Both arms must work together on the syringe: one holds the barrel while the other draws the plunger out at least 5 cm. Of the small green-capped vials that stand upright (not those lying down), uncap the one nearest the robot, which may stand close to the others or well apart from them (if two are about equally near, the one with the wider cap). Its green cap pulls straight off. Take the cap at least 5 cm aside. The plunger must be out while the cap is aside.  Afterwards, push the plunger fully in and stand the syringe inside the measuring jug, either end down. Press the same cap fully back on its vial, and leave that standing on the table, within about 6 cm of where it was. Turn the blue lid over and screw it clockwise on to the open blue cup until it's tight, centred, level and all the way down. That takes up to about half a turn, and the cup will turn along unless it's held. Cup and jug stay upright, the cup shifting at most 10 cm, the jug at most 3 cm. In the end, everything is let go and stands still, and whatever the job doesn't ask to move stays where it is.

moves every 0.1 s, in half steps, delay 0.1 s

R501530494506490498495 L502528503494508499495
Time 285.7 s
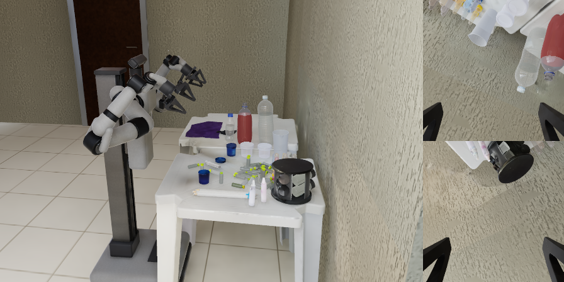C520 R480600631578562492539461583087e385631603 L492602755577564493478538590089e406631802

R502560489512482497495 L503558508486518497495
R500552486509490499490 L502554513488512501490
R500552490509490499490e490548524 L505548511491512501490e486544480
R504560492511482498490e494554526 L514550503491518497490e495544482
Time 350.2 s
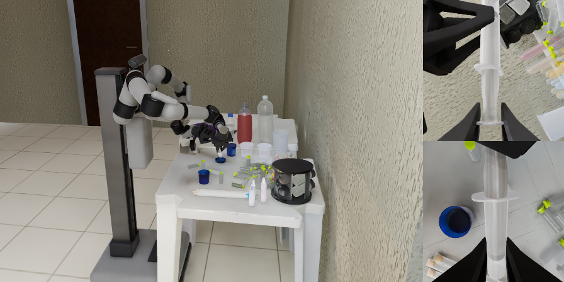C520 R510668673490591539596500527017e444592607 L511658689585510448519586547019e460617786

L503508486
L502506489
L502506489
L504506488
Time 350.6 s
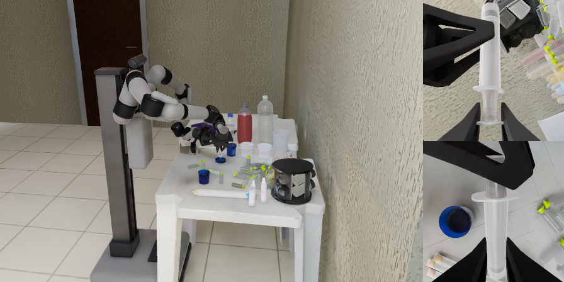C520 R510668673490591539596500527017e444592607 L512659686585510448519586547019e462619783

L503506486
L504506488
L500506490
L498504494
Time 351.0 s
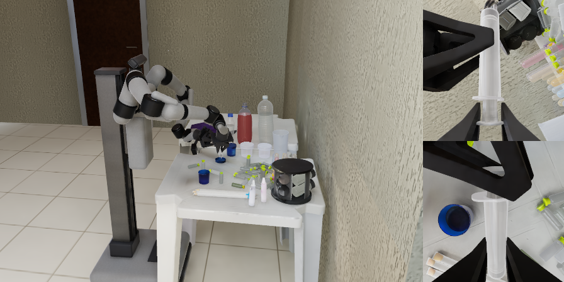C520 R511668672490592539597500526017e444592607 L513660684585510448519586547019e463621781

L498504497
hold
hold
hold
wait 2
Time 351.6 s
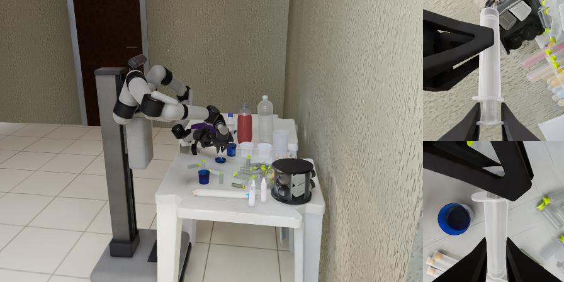C520 R511668672490592539597500526017e444592607 L513660684585509449519586547019e464621781

hold
hold
R499498503501498502522
R499498503501498502522
R500498500500500500516
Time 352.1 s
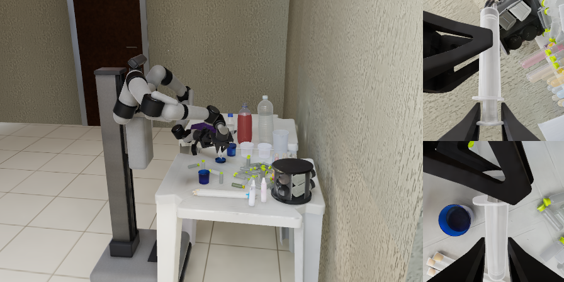C520 R510668674489591540596500527033e444592607 L513660684585510448519586547019e464622781

R503502491
R503502491
R503502493
R504502495
R503484483
R502468472
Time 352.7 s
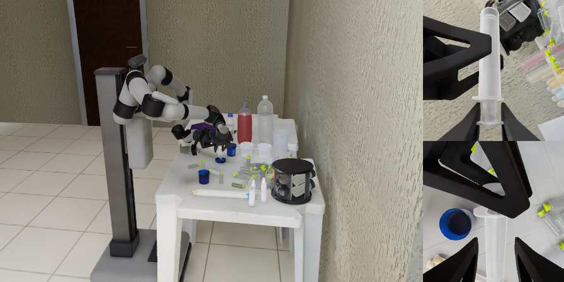C520 R510667674488591540596500528034e443592607 L513660684585510448519586547019e463621782

R504452456 L495486525
R508440451 L488474550
R506458467 L492480544
R504472478 L521484541511496505500
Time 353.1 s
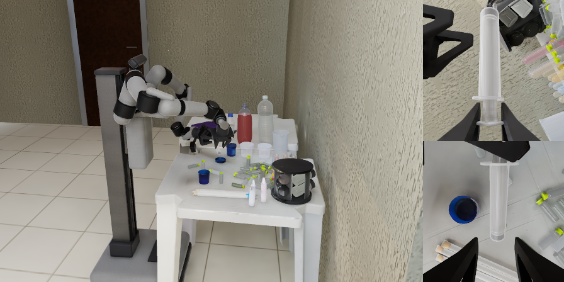C520 R511658666489591539596500527034e439588605 L511657690585509448519586547019e460616786

R501478480 L540478541518496509500
R501476480 L551468550521494505500
R505484482 L558470545522492507500
R503492493e497504495 L559476540524492510500
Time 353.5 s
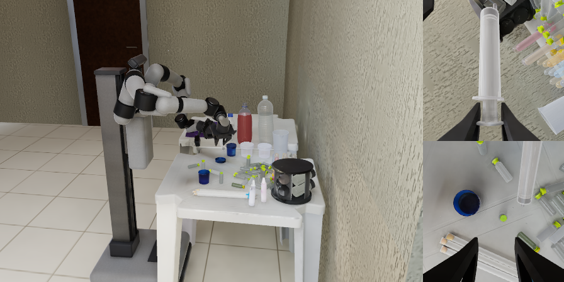C520 R511655664489591540596500527034e438586605 L519654697585521452513580559019e457605790

L558474535523494509500
L558472535523494509500
R495506496 L560476539524494510500
R496504498 L559472537522494507500
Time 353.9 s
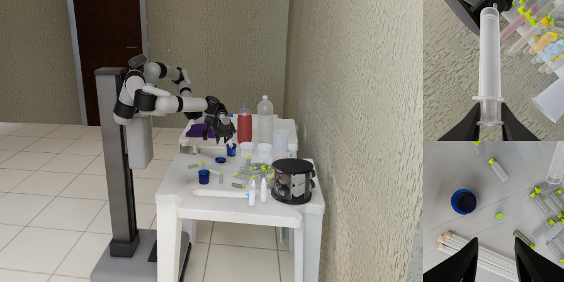C520 R512653664490591541596499527034e437586604 L529649702584535458506570571019e455595791

R498504497 L561474540524492508500
R499504498 L561478540527492511500
L559474537522494507500
L558472535522494507500
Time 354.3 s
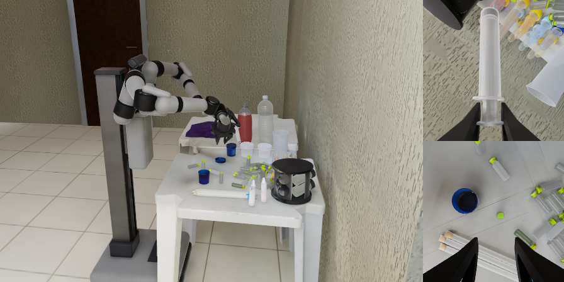C520 R512653663489591540596499527034e437587604 L541644710583545469500557582019e454588791

L558478535524494510500
L557474531523494509500
L557470527522496507500
L557476527524496510500e521498485
